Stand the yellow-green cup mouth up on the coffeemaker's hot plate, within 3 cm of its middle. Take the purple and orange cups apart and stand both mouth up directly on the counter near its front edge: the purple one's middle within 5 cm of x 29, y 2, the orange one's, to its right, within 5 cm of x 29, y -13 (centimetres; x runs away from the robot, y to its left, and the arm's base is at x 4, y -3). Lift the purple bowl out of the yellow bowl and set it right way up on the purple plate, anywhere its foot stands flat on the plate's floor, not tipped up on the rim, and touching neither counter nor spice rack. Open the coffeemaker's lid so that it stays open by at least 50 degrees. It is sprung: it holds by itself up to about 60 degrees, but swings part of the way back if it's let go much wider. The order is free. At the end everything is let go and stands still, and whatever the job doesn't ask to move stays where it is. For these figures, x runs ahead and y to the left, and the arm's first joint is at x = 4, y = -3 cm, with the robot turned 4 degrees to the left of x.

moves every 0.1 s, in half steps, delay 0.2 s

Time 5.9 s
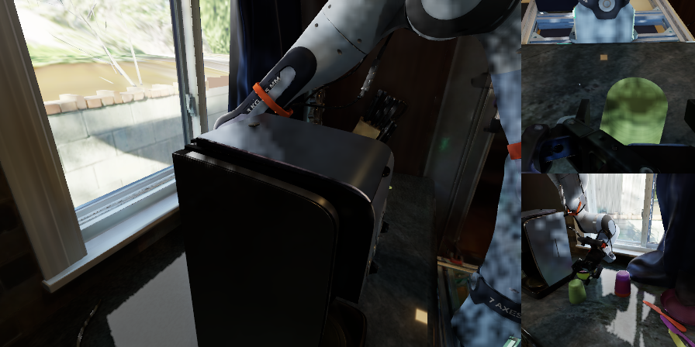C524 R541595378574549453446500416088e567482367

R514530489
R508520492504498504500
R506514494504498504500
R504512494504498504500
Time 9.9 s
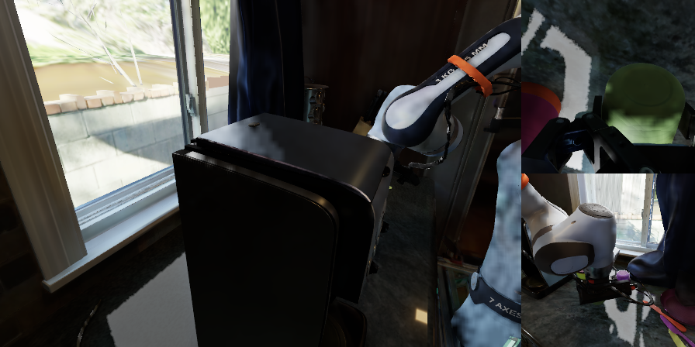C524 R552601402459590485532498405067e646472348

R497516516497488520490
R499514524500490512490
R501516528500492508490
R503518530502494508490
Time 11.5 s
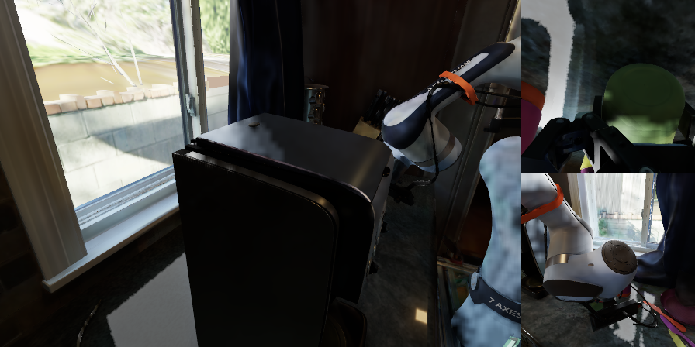C524 R550607401445579474542500409067e653478363

R504504500
R502502496
R502500496
R502500494
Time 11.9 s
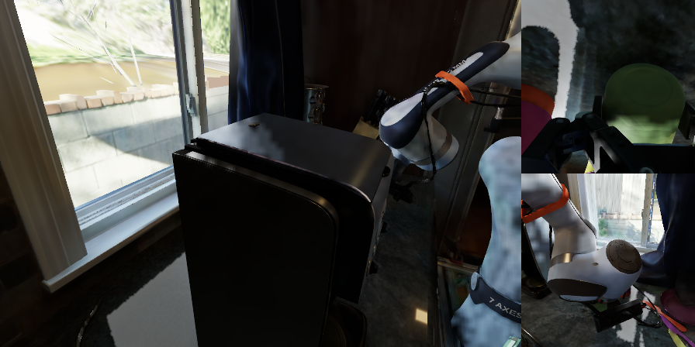C524 R551608403446580475543501410067e652477364

R502500496
R502500496
hold
hold
R502500498500502500522
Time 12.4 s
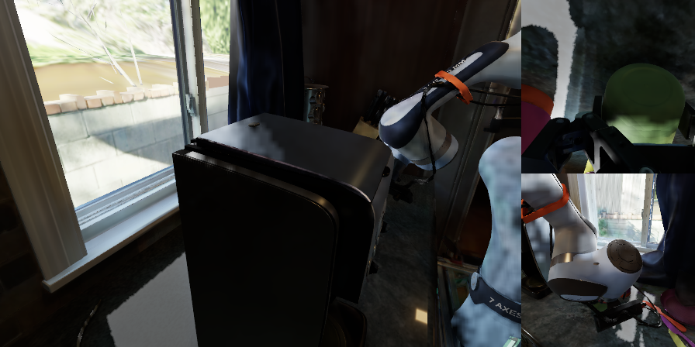C524 R551608403446580474543500410067e651477364

R502500498500502500522
R502500498500502500522
R502500498500502500515
R500498498502502494505
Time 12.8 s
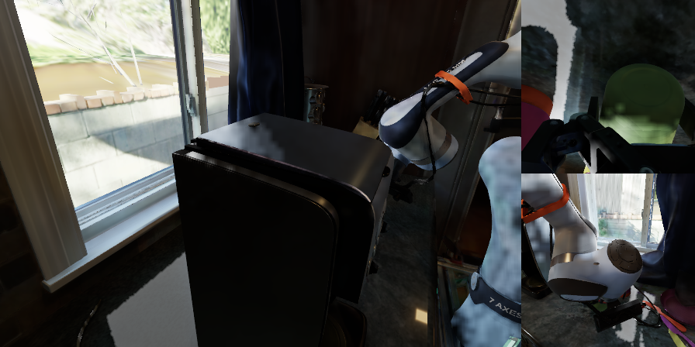C524 R551608403446580474543500410083e651477364

R498498498506502488500
R496498498513500473500
R498502498520502459500
R500508500524502449500
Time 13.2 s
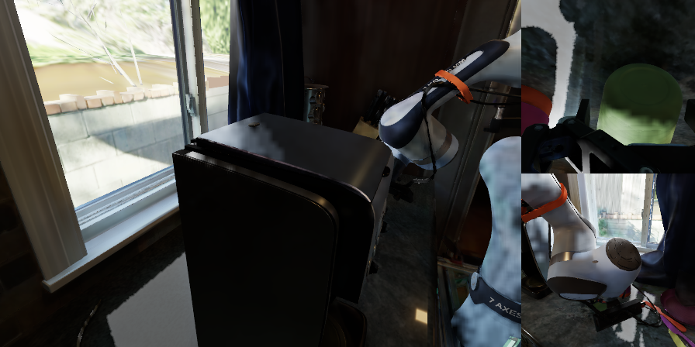C524 R551607402449582475543500410088e648475361

R504514502528502443500
R506516506530502443500
R506514510530502445500
R504508512530502447500
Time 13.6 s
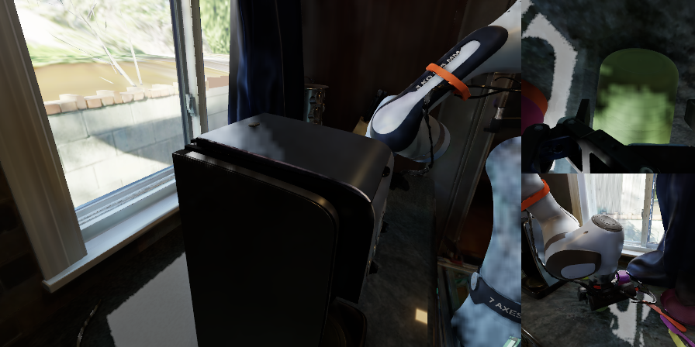C524 R551607401472595485544499410088e635468355

R499502516528504447500
R495498518528504447500
R491494520528504447500
R489494522530502449500
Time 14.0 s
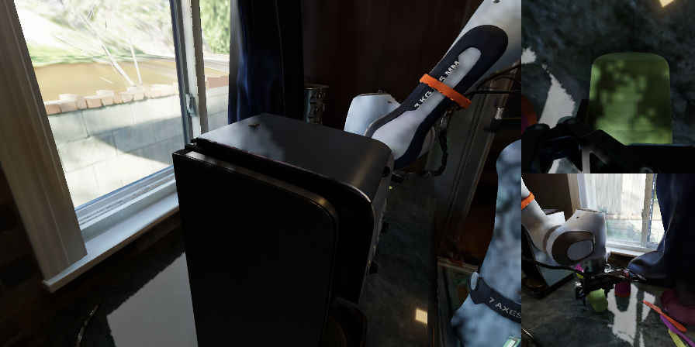C524 R552609400499600497544498410088e622465349

R485494521530502449500
R483494521526502459500
R479494521523502467500
R479496521517502481500
